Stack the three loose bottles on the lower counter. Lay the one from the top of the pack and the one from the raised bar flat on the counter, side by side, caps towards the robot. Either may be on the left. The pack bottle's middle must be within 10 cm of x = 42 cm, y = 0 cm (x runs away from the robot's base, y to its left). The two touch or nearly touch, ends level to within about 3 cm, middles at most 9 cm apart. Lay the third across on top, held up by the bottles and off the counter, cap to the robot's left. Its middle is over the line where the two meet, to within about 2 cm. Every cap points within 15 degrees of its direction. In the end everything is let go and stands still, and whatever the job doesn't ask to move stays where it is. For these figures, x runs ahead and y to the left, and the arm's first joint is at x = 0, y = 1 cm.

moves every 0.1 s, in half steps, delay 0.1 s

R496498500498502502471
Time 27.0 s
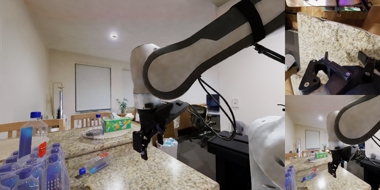C499 R508549354511597523432524431087e605458281

R492496500496504502471
R472486501486516509473
R452476503475528513483
R422462504461544520492
R402452507451556523500
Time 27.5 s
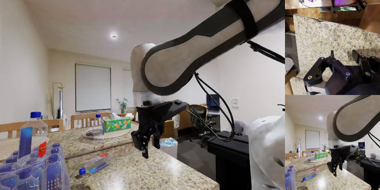C499 R505548353507598518426517435058e603456283

R392446508443562525500
R386444508439564523500
R384444508439564523500
R382444508439564523500
R382444506439564523500
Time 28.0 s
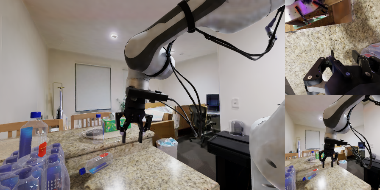C499 R487539354488598486407484467058e591449294

R384442506439564525500
R384442506439564525500
R384442508439564525500
R382444510441564527500
R380446512443564527500
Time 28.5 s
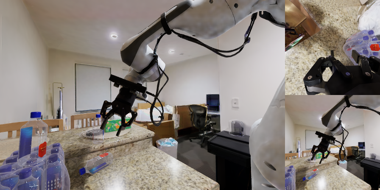C499 R466530355460583461408463516058e583446304

R380448510443564527500
R380450508441564527500
R380452506441564527500
R380454506441564527500
R382460506443562525500
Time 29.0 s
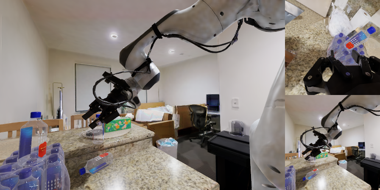C499 R445521357429557459433461563058e578445309

R384464504443562525500
R386470504443562525500
R388472506441562527500
R398478507447558525500
R408486511453554522500
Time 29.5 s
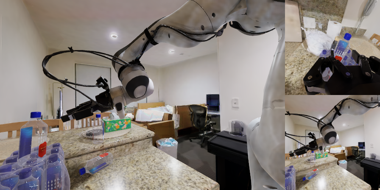C499 R425515357407529477471482594058e572445312

R427492512467540516500
R441494511477528511500
R459494512488518507500
R471494512494510504500
R480494509498506502500
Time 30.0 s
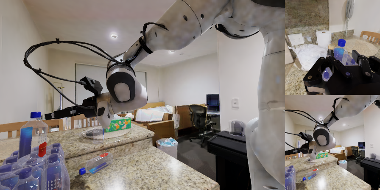C499 R415515357402518492492500600058e566446315

R484492507
R486492505
R488492505
R490496503
R492498500
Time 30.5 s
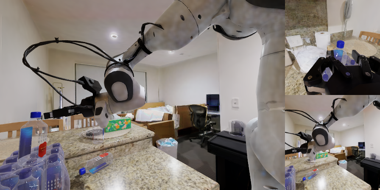C499 R414514358402517494494501600058e565446315

R496502500
hold
hold
hold
hold
